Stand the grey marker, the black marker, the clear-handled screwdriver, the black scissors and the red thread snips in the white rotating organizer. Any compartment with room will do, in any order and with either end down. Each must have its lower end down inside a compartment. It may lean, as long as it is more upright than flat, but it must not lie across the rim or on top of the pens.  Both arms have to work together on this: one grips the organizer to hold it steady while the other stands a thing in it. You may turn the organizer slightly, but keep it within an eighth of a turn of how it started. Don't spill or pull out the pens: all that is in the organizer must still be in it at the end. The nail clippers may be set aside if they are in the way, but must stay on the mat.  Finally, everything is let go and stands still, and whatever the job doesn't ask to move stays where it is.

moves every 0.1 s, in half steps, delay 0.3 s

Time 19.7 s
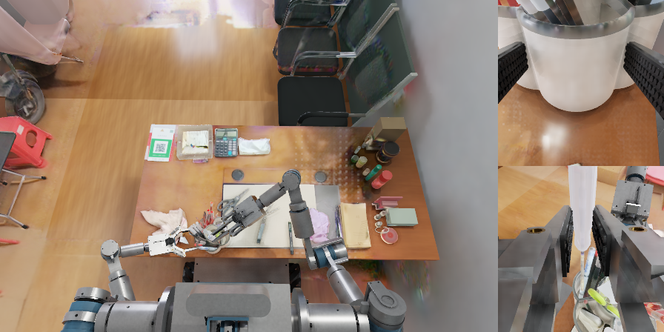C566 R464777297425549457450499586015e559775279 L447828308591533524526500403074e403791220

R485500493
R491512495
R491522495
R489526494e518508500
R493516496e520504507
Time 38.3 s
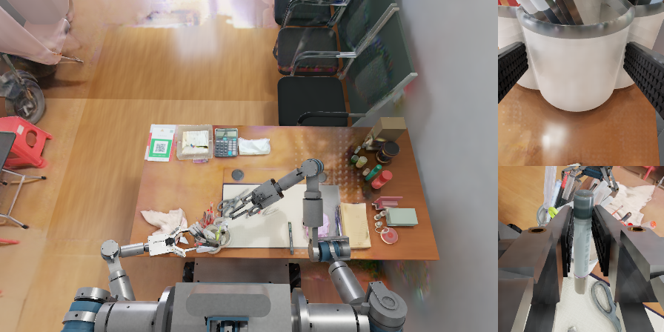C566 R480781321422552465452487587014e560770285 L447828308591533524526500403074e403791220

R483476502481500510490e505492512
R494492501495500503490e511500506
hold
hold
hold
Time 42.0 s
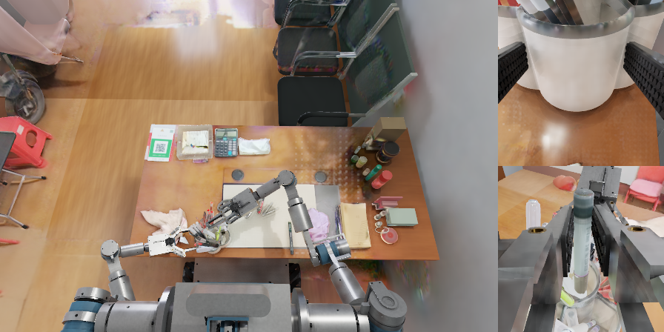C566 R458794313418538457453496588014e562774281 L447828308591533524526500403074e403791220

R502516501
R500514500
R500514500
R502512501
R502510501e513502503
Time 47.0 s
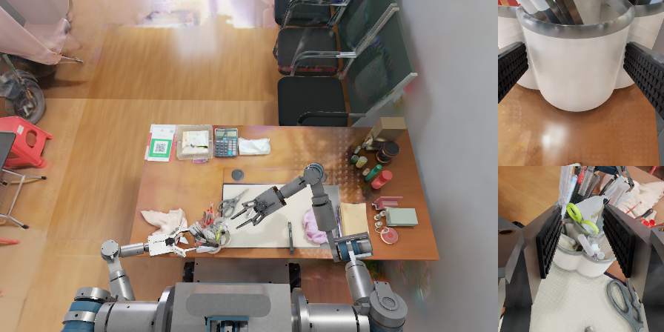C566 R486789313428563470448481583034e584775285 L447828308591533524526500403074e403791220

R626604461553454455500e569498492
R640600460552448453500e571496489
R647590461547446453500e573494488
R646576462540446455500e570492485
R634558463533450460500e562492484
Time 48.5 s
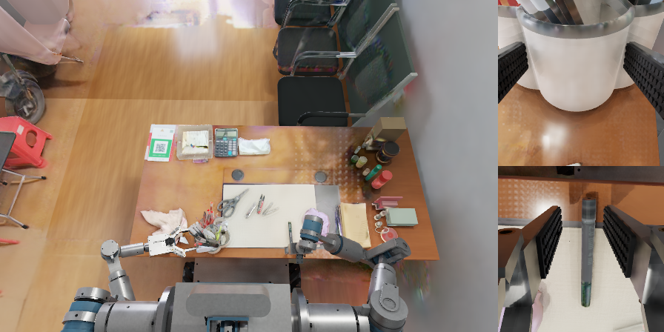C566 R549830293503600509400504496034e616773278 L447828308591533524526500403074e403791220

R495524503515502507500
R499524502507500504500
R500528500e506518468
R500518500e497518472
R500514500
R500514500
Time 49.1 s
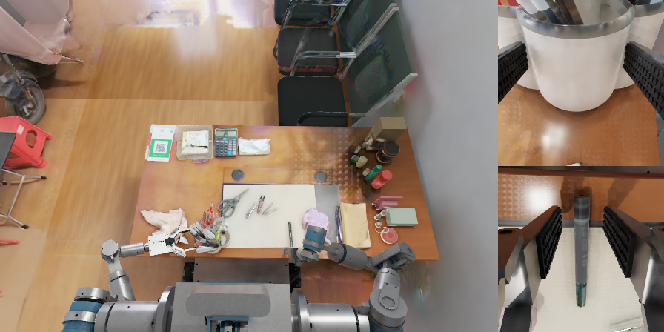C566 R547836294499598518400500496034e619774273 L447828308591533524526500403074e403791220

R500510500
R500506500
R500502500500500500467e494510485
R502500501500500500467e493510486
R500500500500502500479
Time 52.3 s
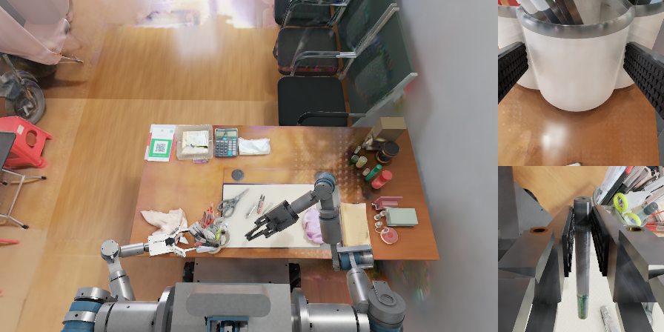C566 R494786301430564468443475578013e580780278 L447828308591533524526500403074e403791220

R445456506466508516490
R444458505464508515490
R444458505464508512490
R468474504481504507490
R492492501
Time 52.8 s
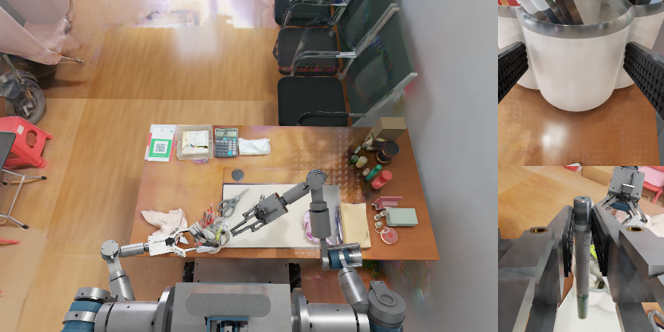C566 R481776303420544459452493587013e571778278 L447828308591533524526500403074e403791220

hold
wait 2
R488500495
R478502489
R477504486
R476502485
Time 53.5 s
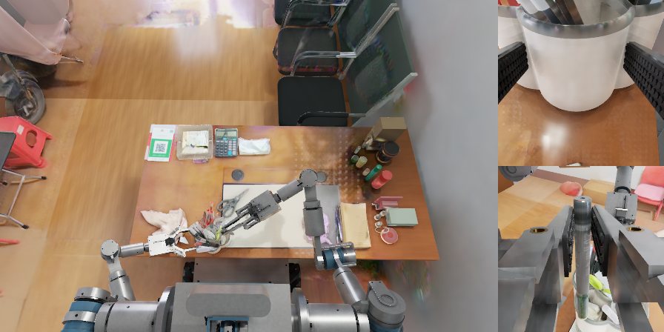C566 R476772303418537457454499589013e566778278 L447828308591533524526500403074e403791220

R485500490
R485502490
R478502489e504502498
R475502487e504502498
R477502486
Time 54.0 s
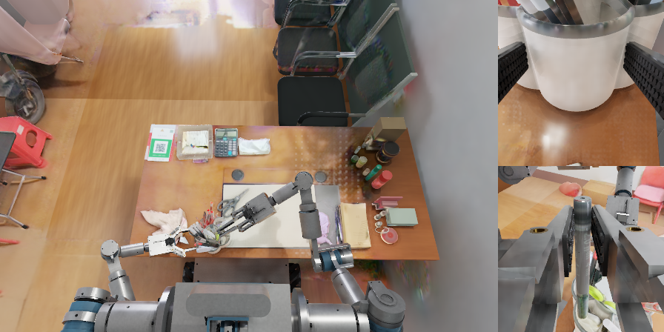C566 R470773300418537457454499589013e564778276 L447828308591533524526500403074e403791220

R486502491
R485502493
R479502488
R474502484
R475502487e503502500
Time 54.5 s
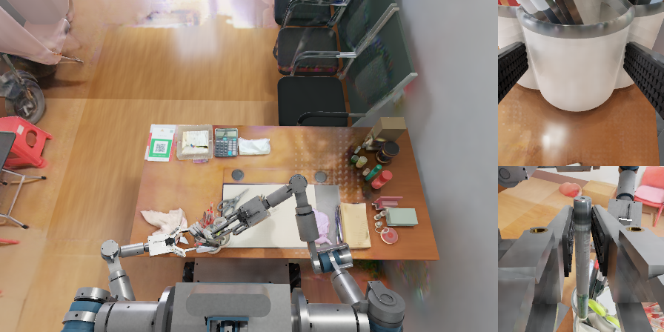C566 R465773297418537457454499589013e564779275 L447828308591533524526500403074e403791220

R484502492e511500506
R486502491
R481504489
R475502487
R474502484
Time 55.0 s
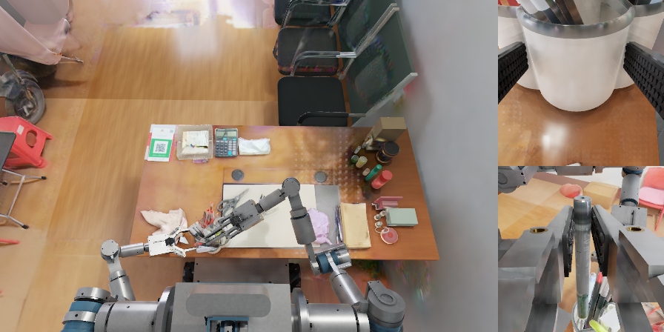C566 R459774294418537457454499589013e563780274 L447828308591533524526500403074e403791220

R485502490e509500505
R493512496e516502506
R494524498
R491526495
R494516498
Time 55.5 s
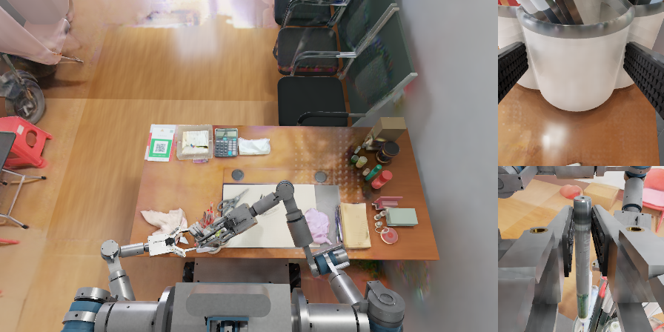C566 R454774292418537457453498588013e562780272 L447828308591533524526500403074e403791220

R500518500
R504524501e520504501
R506528502e523506501
R505520504
R503520503
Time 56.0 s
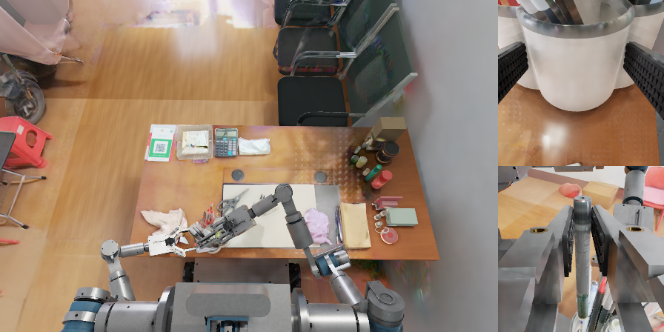C566 R454780291418537457453499588013e564782271 L447828308591533524526500403074e403791220

R506524502
R506528502
R503518503
R503518500
R504522501
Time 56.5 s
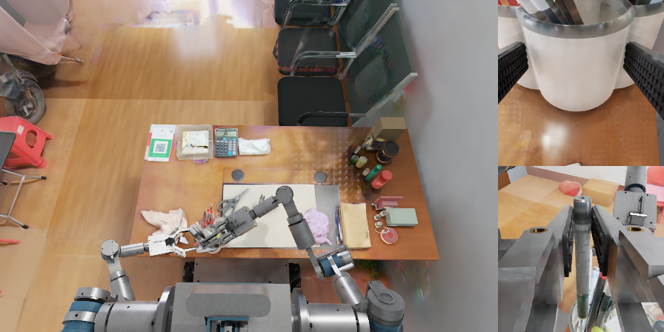C566 R455787292418537457453498588013e567783270 L447828308591533524526500403074e403791220

R503520503
R502518501
R502518501
R503518503e513502503
R503514500e513500503
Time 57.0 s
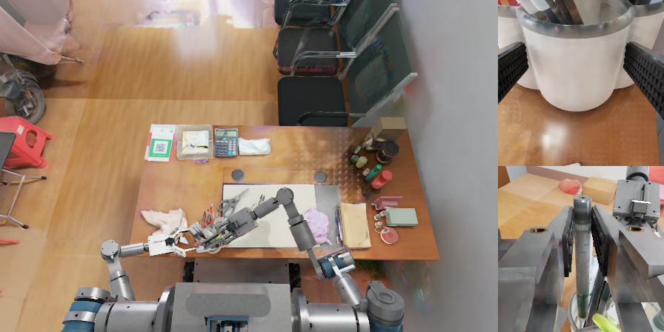C566 R455791292418537457453498588013e568784269 L447828308591533524526500403074e403791220

R504514501
R503512503
R502512501
R503512500
R503510500
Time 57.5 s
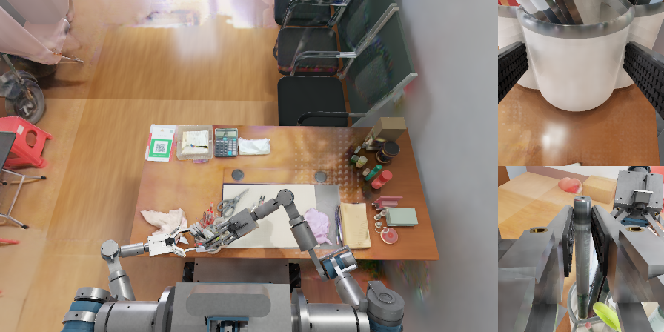C566 R456795293418537457453498588013e570784269 L447828308591533524526500403074e403791220

R502508501
R500506500
R500506500
R502506501
R502506501
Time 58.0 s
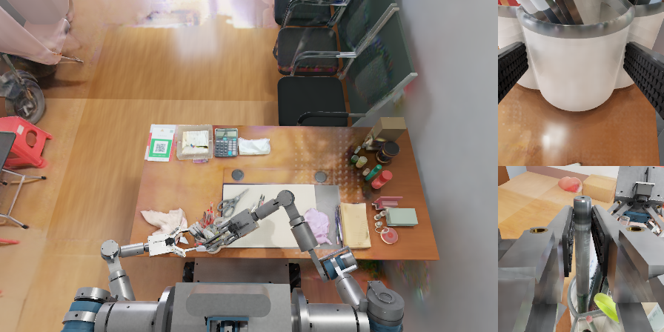C566 R457798293418537457453498588013e571784269 L447828308591533524526500403074e403791220

R500506500
R500504500
R501504498
R501506498
R502506501
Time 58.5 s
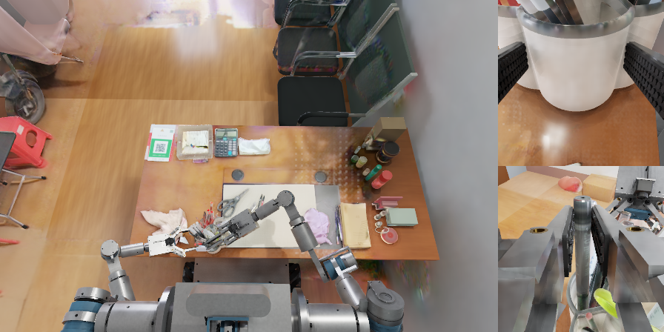C566 R457799293418537457453498588013e571785268 L447828308591533524526500403074e403791220

R502504501
R500504500
R500506500
R502506501
R502504501
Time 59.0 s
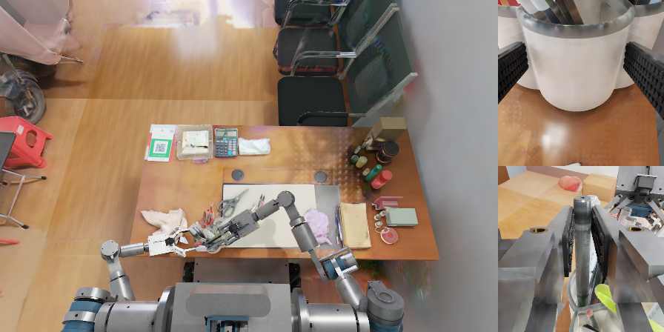C566 R457800293418537457453499588013e571785268 L447828308591533524526500403074e403791220

R500504500
hold
hold
hold
hold
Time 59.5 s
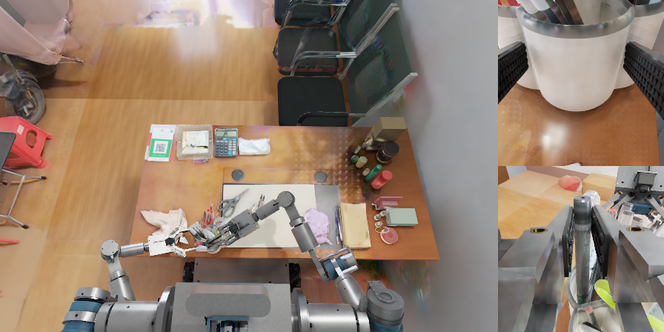C566 R457801294418537457453498588013e571785268 L447828308591533524526500403074e403791220

R501500498498500499514
R500500500500500500510
R500500500500500500508
hold
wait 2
R525478513
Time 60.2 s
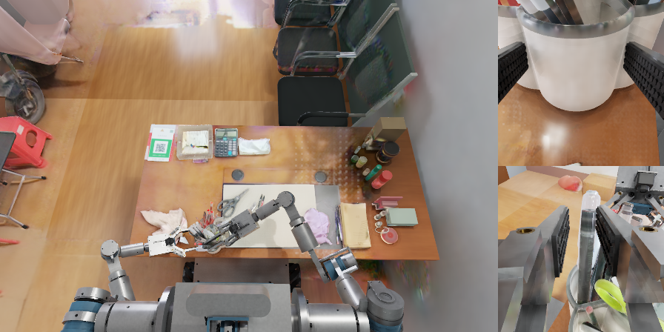C566 R457801293418537457453498588021e571785269 L447828308591533524526500403074e403791220

R549456528
R565446544502500486519
R572442552501500470519
R572436560505500465513
R574436561505502463500
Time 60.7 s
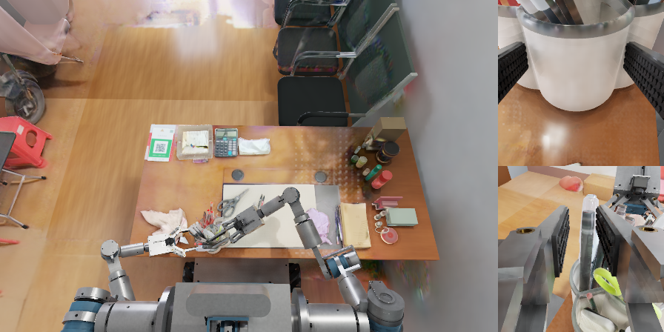C566 R466794298420541457453502588027e574781275 L447828308591533524526500403074e403791220

R574436561505504463500
R574436561505502463500
R542462537504500480500
R509488510
hold
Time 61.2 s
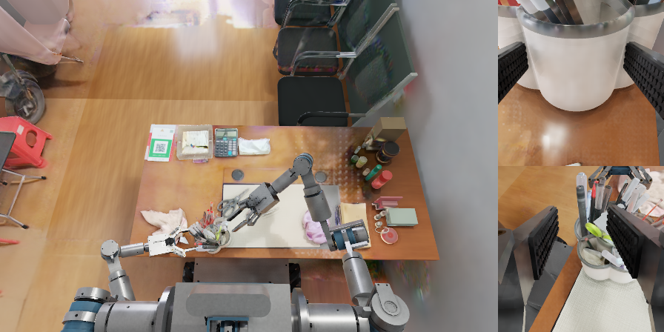C566 R485778314437566459458515590039e577766295 L447828308591533524526500403074e403791220

hold
R500502503498504499500e500500500
R498508514497510495500e497500500
R495514527493518489500e492496501
R494522539487528484500e486496501
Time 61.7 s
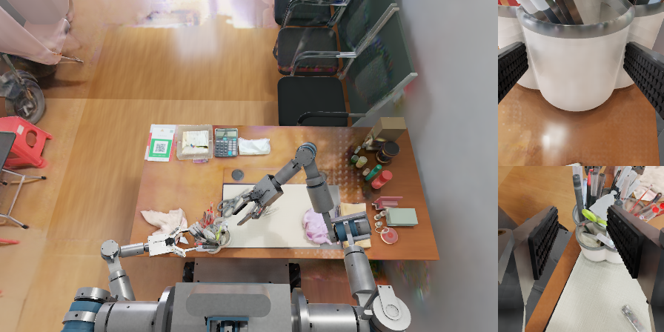C566 R487776315439568460459516590039e577760300 L447828308591533524526500403074e403791220

R495530550485536480500e483496502
R495538559484542476500e480494502
R500544565480548473500e477492502
R503550568477554471500e474492500
R509556567476558470500e472492500
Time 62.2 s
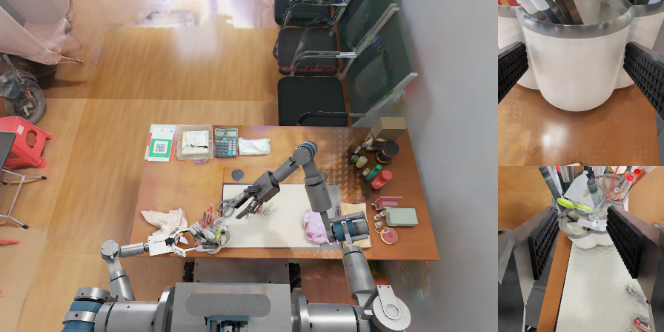C566 R486784327440574469491532594039e574759300 L447828308591533524526500403074e403791220

R516562565477560468500e472492500
R523566563476562467500e472490500
R529566556476562467500e469488500
R536568548477564465500e468490497
R542568540480562465500e470490499
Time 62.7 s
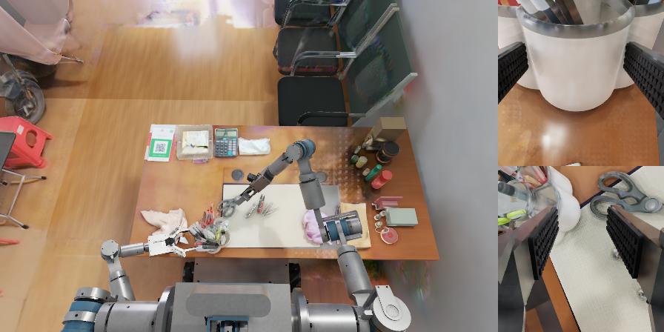C566 R490800345451585482551545573039e567757299 L447828308591533524526500403074e403791220

R546564533483560465500e471490497
R546560526484558466500e471490497
R547556518487552469500e474490497
R548550511489548470500e475492495
R546544507492544472500e477492496
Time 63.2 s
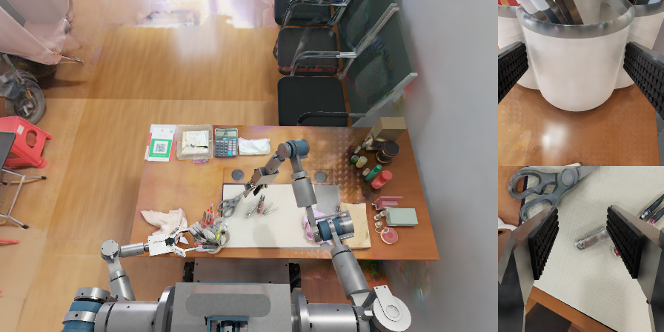C566 R502818355472595488593530521039e559755299 L447828308591533524526500403074e403791220

R540536505495538475500e480494496
R536530501498530477500e484494497
R530522499497524482500e487496497
R521516499497518487500e490494500
R511508499501510493500e494498498
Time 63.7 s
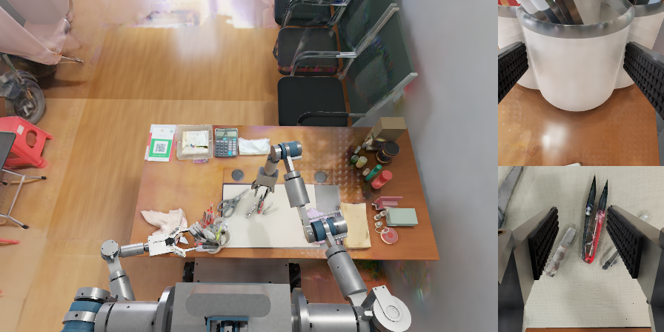C566 R514828356491599488598506481039e554753298 L447828308591533524526500403074e403791220

R503502500e497502497
hold
hold
hold
hold
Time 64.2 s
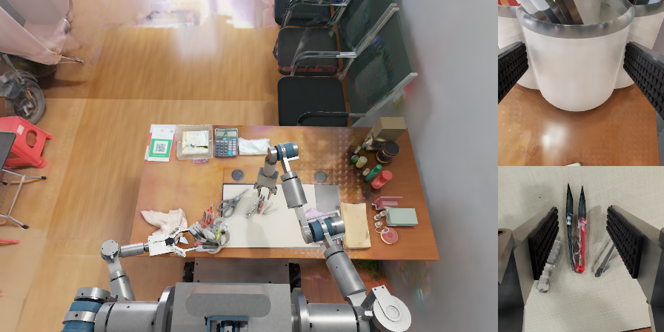C566 R517830356496599489596500473039e552752298 L447828308591533524526500403074e403791220

R493510496499498502500
R488520493497496500500
R489518494
R494518498
R498524499
R498518499
R498514499
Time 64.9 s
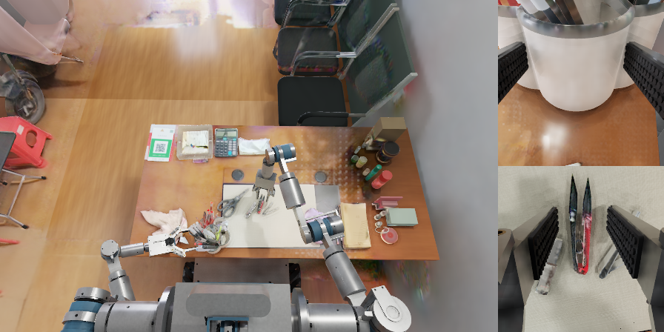C566 R515834355497599488596500474039e551752297 L447828308591533524526500403074e403791220

R500514500
R500510500
R500506500
R500502500500500500461
R500500500500500500461
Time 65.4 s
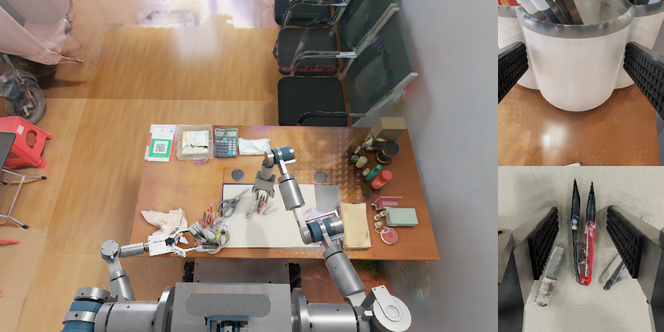C566 R515838355497599487596500474039e551752297 L447828308591533524526500403074e403791220

R500498500500500500473
R494500498502498501482
R497498500500498500482
R500500500500500500482
R500452497500498503490
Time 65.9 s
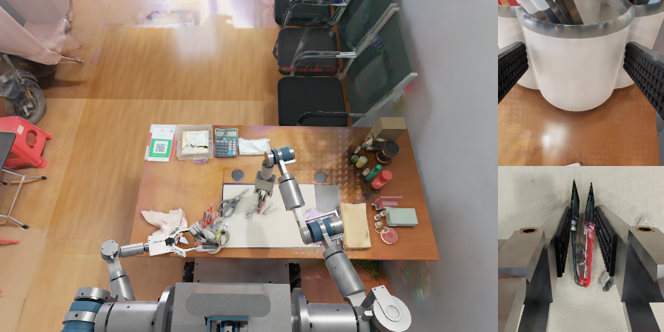C566 R515838355497599488597500474019e551752297 L447828308591533524526500403074e403791220

R498406493500496503490
R488420483500484513490
R479450469502474523490
R481476466502478520490
R486488473502482517490e523530488
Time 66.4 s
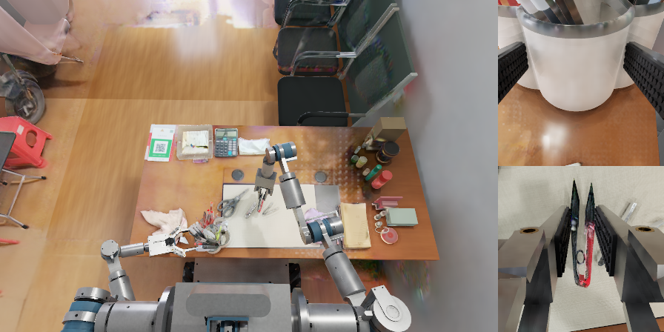C566 R512823352491599488598507484019e552754296 L447828308591533524526500403074e403791220

R486490476500482516490e525524492
R493494484501488508490
R492492485502488510490
R488490480504484514490
R486490476503484515490
